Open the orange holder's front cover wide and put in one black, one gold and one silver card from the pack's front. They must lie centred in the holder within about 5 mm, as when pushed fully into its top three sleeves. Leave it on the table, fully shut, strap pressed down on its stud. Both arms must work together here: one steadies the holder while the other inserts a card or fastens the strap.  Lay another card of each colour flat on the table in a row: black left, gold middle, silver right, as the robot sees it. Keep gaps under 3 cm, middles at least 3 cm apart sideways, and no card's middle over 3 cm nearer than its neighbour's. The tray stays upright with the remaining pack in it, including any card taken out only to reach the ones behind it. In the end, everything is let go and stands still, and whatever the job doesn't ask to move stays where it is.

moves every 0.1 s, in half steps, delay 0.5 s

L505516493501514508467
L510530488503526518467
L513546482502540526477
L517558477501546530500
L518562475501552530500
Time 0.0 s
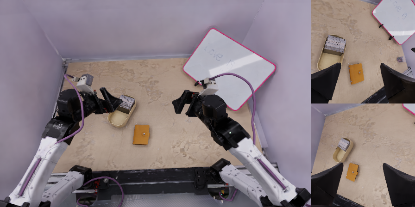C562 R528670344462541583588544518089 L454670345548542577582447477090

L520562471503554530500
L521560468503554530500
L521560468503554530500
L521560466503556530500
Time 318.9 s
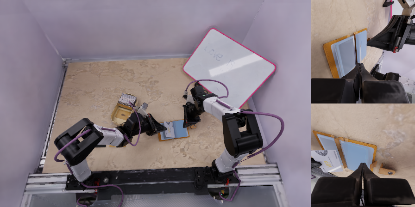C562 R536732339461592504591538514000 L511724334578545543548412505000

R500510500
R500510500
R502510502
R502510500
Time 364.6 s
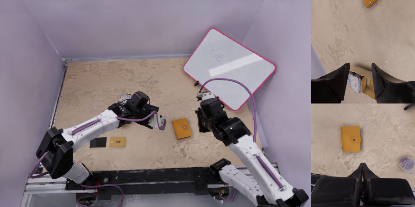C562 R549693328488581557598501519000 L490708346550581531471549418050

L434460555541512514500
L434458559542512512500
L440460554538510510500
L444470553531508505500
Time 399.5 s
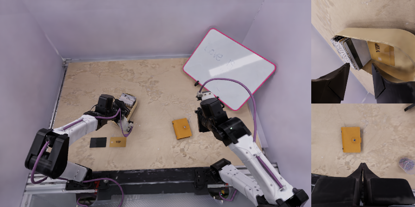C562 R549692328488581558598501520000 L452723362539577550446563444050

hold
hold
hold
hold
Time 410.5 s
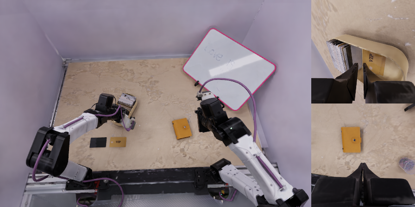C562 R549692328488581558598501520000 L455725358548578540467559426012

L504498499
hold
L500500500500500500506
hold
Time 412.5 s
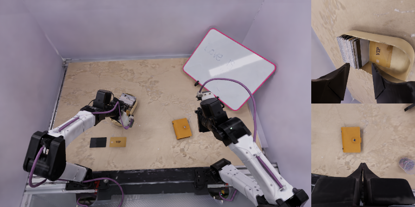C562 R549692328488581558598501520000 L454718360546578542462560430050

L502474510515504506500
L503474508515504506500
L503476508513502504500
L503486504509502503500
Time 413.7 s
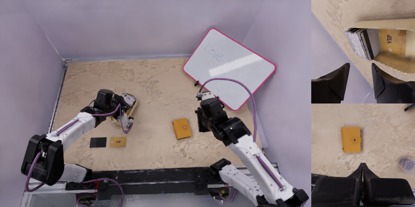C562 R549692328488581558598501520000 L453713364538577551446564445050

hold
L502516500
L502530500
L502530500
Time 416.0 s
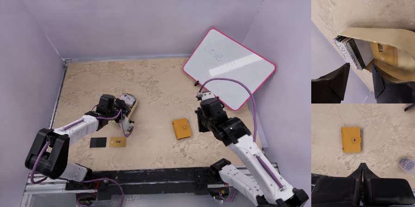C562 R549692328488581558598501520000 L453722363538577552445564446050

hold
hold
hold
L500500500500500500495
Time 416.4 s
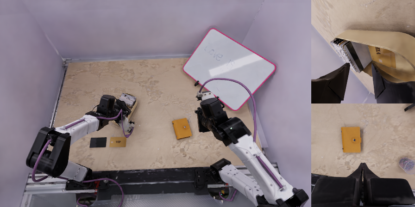C562 R549692328488581558598501520000 L453724363539577550445563446050

L500500500500500500495
L500500500500500500492
L500500500500500500492
L500500500500500500492
L500500500500500500492
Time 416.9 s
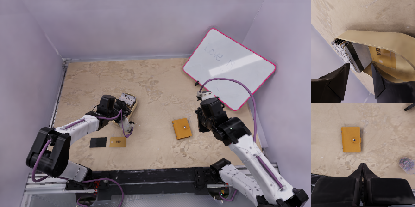C562 R549692328488581558598501520000 L454724363539577550445563446050

L500500500500500500492
L500500500500500500492
L500500500500500500493
L498500500498500500495
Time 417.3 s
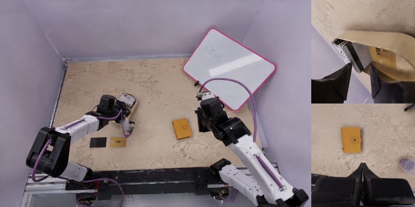C562 R549692328488581558598501520000 L454724363539577550445563446039

hold
L498502498
L498502498
L498502498
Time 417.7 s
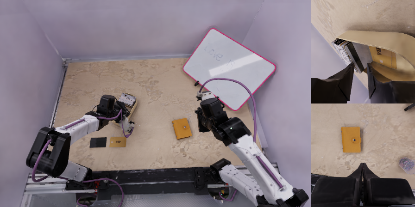C562 R549692328488581558598501520000 L454724363540577550445564446029

L498502498
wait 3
L495502493
L494504489
L494506485
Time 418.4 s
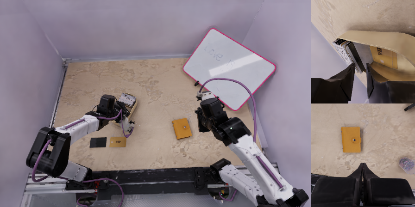C562 R549692328488581558598501520000 L454723363540577550445564447026

L491508481
L490510477500498500495
L490510475500498500495
L490510477498498500493
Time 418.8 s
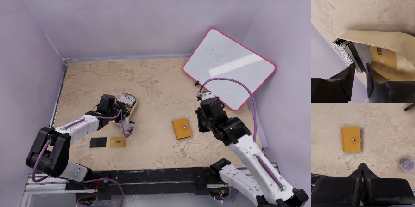C562 R549692328488581558598501520000 L454723363540577550444563446026

L491512479
L491512481
L489510482
L489508482496498503517
L489504482496498503517
L494502485498498502512
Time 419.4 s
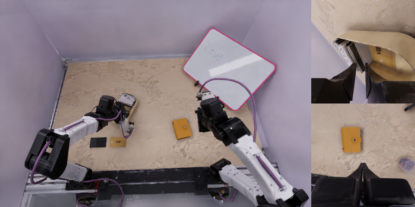C562 R549692328488581558598501520000 L454723362540576551445564447020

L497496496
L498496498
L498494498
L498494498
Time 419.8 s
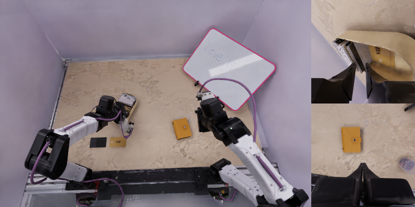C562 R549692328488581558598501520000 L453723361540577550444563446029

L498494498
L498494498
L498494498
L498494498
L498496498
L498496498
L498496500
L498496500
L500496502
L501496504
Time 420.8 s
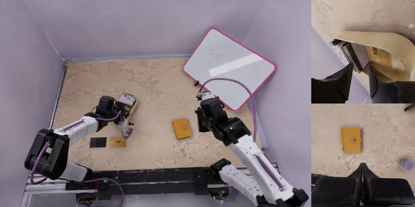C562 R549692328488581558598501520000 L453724361540578549444563445035

L503494504
L503496504
L503494506
L503496506
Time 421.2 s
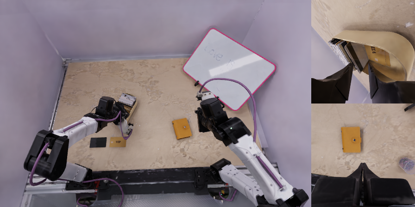C562 R549692328488581558598501520000 L452724360538578549444562445035

L503496504
L503496504
L503496504
L500498502
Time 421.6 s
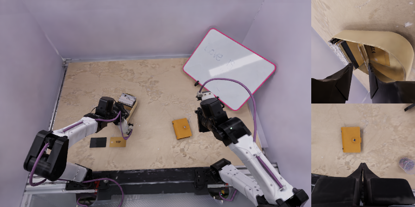C562 R549692328488581558598501520000 L452724360538578550444562445035

hold
hold
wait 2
L504504499493498493500
L508508499488494488500
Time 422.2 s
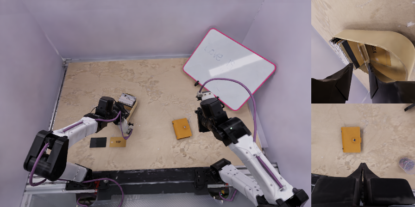C562 R549692328488581558598501520000 L452724360539578550445563445035

L512510496483492482495
L515512494478490479495
L515510494476490477492
L515512492474488478494
L512516488472488476492
L512518486470488476492
L512518484470488476492
L512514484470488476492
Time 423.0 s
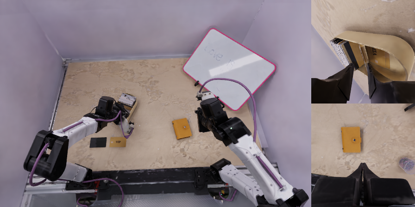C562 R549692328488581558598501520000 L453724360542577549451564441030

L512512486475492482494
L509512491480496487500
L507512495487500492494
L505512495489500496495
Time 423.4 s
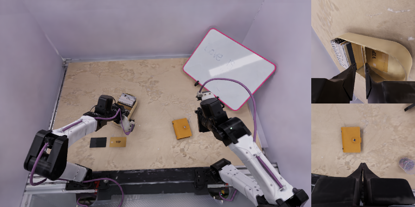C562 R549692328488581558598501520000 L455724359546576545461563433020

L503512495489502496495
L503512495489502498495
L504510497491502497500
L504506499
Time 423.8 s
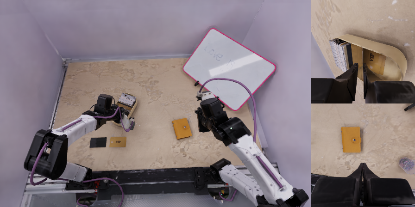C562 R549692328488581558598501520000 L455724358550576542469561427012

L504506497
L501506496
L501506496498500500506
L501506496
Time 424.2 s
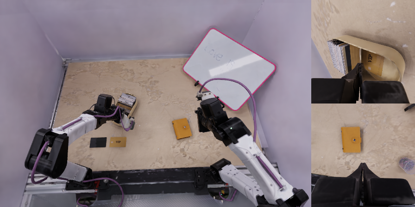C562 R549692328488581558598501520000 L456725357551576540470559425000

L501506496
L501506496
L501506496
L501506496
L499506496
L500504498
L499504496
L499506496
L494502499
L490496500
L490488500500498500500
L488478500502498500500
L489462498504498499500
L489446498508498499500
L489428494512498498500
L489410498516498497500
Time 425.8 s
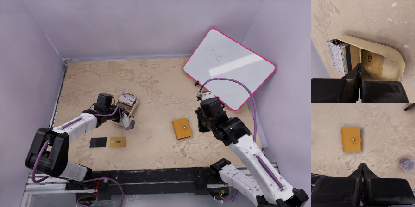C562 R549692328488581558598501520000 L456725358551576539470559425000

L484400478521498495500
L477400455523498494500
L479424459518498497500
L483460468510498500500
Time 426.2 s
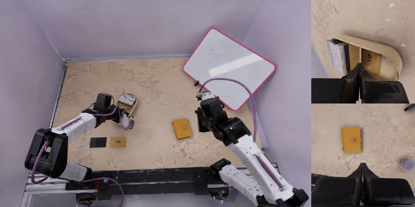C562 R549692328488581558598501520000 L455724356552577538471557424000

L488492486
L489506492
L491504493
L491502495
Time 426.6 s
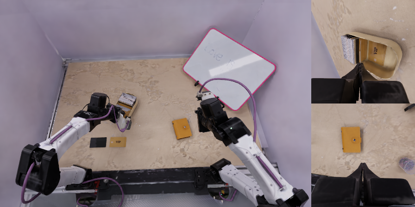C562 R549692328488581558598501520000 L454711353554572544473565429000

L491500497
L492494501
L492490503
L495490505
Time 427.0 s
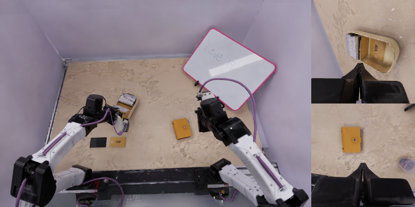C562 R549692328488581558598501520000 L453708350554571546473566430000

L495492505
L497496505
L498498502
hold
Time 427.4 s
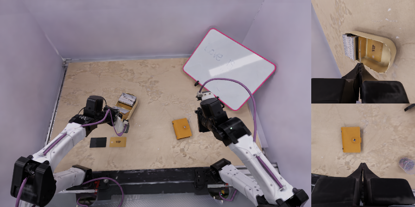C562 R549692328488581558598501520000 L453709349554571545473565429000

hold
hold
hold
L515484479500494498500
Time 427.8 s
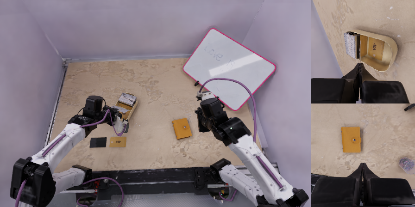C562 R549692328488581558598501520000 L452708350553571546473566430000

L530470459498488498500
L539460441498482498500
L547476426493478497500
L540498423488470498500
L536516421484464499500
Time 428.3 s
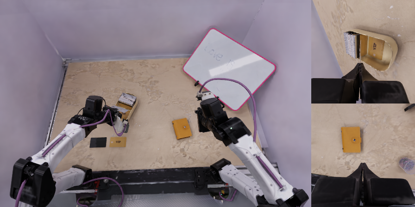C562 R549692328488581558598501520000 L452708350552571547473566430000

L518520447486468500500
L516518451488464500500
L520518446490462500500
L534518432492462499500
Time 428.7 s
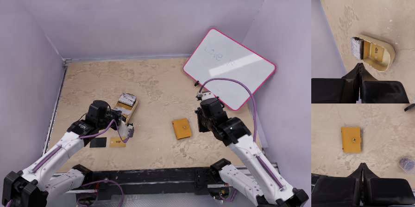C562 R549692328488581558598501520000 L460700342552568551476569432000

L524514450492468499500
L512532464494462499500
L511552470494460501500
L524564460494460501500
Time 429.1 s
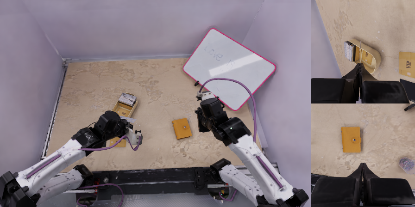C562 R549692328488581558598501520000 L466702332547571553483566427000

L528578459496468499500
L524578472501470494500
L518566485505476491500
L517554495506482489500
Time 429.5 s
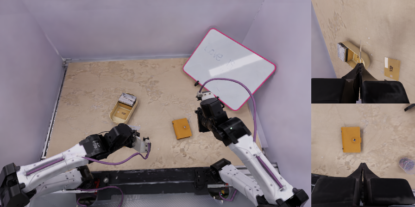C562 R549692328488581558598501520000 L472705322540573555492563423001

L521542505506486487500
L519534507506490487500
L519528505506492489500
L517514505505494491500
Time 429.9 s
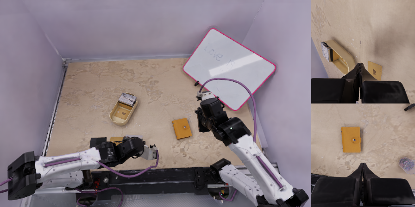C562 R549692328488581558598501520000 L474719314531577556496559420001

L515508504503496493500
L510506498501496496514
L508506497501498496512
L506514489500498498515
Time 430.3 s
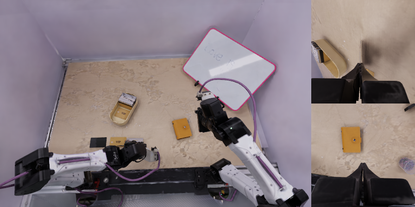C562 R549692328488581558598501520000 L474725314531576557500560420000

L508520485500498498506
L507524481
L505526481
L504518477
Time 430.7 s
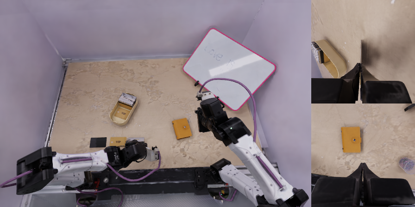C562 R549692328488581558598501520000 L475726315532574559502562421008

L505510471504496497500
L505500471504494497500
L502498473504494497500
L496498485504492499500
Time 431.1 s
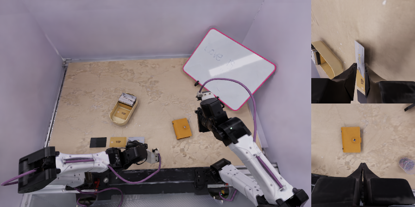C562 R549692328488581557598501520000 L476729313532575558502561420018

L493500493502492502500
L491470495503494504500
L491438493503494504500
L481396497488498500500
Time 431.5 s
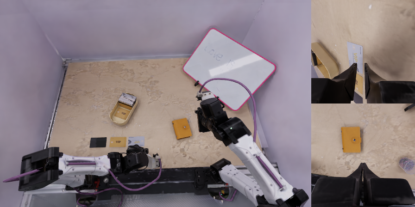C562 R549692328488581557598501520000 L477730308534574557502561421018

L477362506475498494500
L437366514459500496500
L401392516450504504500
L375422506443514513500
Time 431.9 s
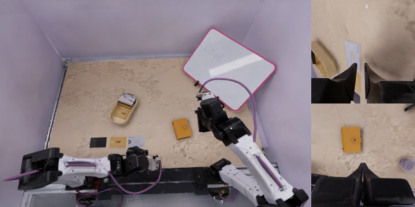C562 R549692328488581557598501520000 L476729306532575558502560420018

L375432491437522514500
L419458476451526510500
L466482463464528506500
L498508452477530506500
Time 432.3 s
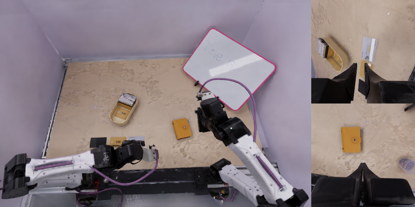C562 R549692328488581557598501520000 L474708310538576553513553416018

L504508463483520505500
L507502479490514502500
L508498485492510501500
L509496491496508499500
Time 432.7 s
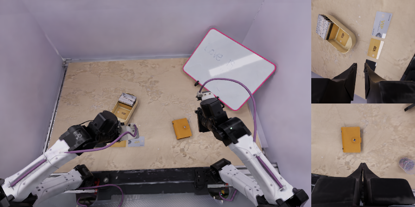C562 R549692328488581557598501520000 L455696316535586536514534407018

L508492497
L504492499
L502494502
hold
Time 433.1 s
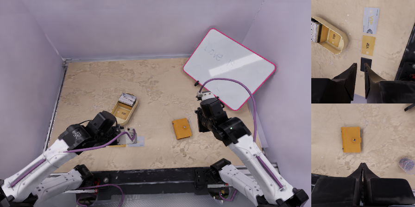C562 R549692328488581557598501520000 L455698312535589528507527404018

hold
hold
R500500500500500500540 L500500502500498500540
R500500500500500500540 L500500502500498500540
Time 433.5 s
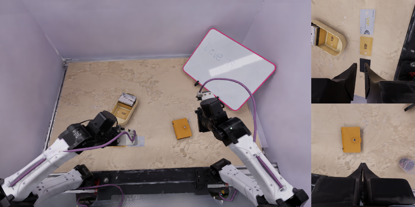C562 R549692328488581557598501520000 L456697311536589526505526404018

R500500500500500500540 L500500502500500500530
R500500500500500500522
R500500500500500500517
R500500500500500500508
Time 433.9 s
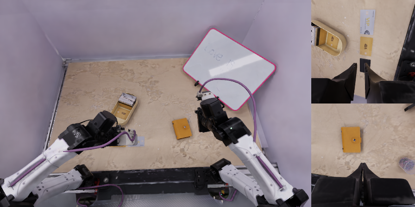C562 R549692328488581557598501520005 L456697311536589526505526404024

hold
hold
hold
hold
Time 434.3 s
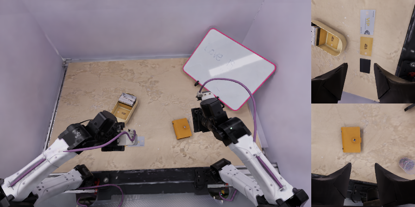C562 R549692328488581557598501520056 L456697311537589526505526404060

hold
hold
hold
hold
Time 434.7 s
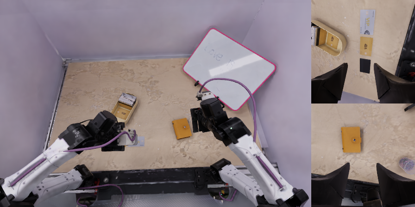C562 R549692328488581557598501520060 L456697311536589526505526404060

hold
hold
hold
hold
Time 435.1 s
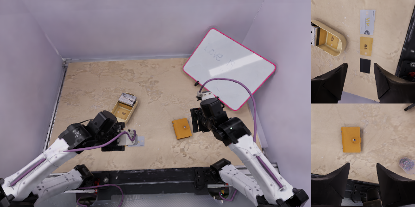C562 R549692328488581557598501520060 L456697311536589526504526404060

hold
hold
hold
hold
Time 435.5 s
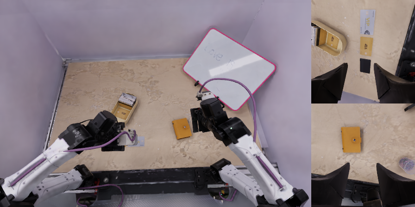C562 R549692328488581557598501520060 L456697311536589526504526404060

done
